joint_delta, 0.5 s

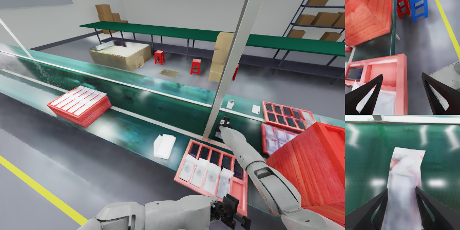R joints -31 -18 22 44 -49 -26 -27, 772 -377 59, 59 -26 -76, -40 -92 0, 60. L joints 23 15 -89 -88 -17 18 22, 215 -290 53, -1 -75 -67, -83 37 -41, 88. Torso joints -167. Base. Camera 157 59 884, 69 0 -72, 0 -100 0

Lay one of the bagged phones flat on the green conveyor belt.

R441525521356520556558460 L497501500500497500503501
